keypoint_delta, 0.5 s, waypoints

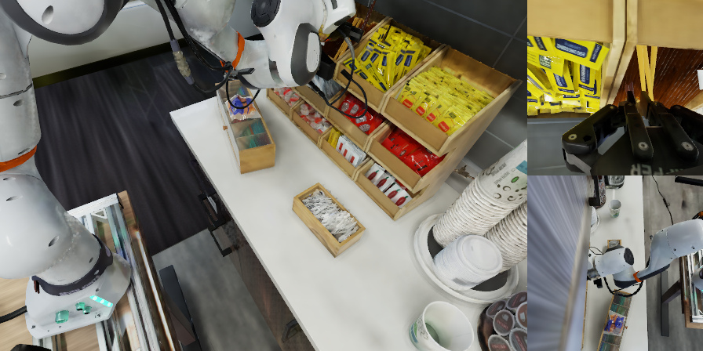R 230 354 759, 67 42 61, -68 0 74, 15. Camera 708, 0 78 63, 100 0 0

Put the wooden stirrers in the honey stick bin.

R491494494504501495495501505
